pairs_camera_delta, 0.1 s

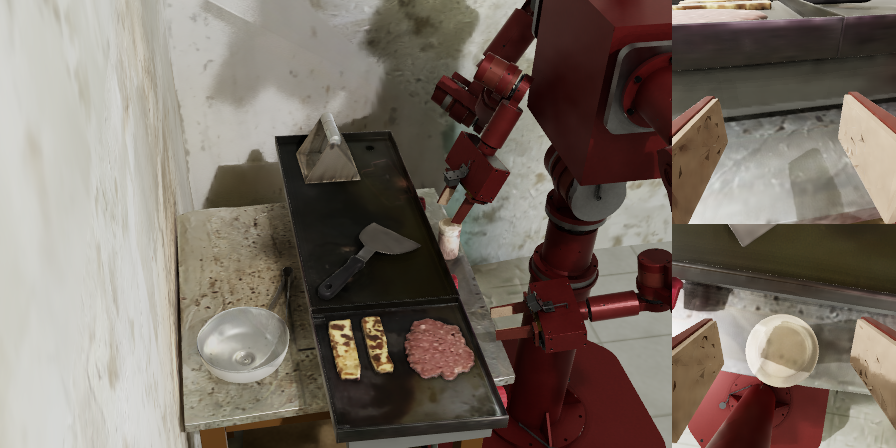R 236 -32 1707, -42 79 45, -33 -59 74, 59. L 302 182 1539, -98 16 10, -2 -61 79, 50. Camera 1143, 0 -79 -61

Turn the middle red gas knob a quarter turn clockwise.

R: position x=+0 y=+0 z=+0 grip=-1 | L: position x=-10 y=-30 z=+41 rotation rx=+15.8 ry=-0.4 rz=-1.1 grip=-2
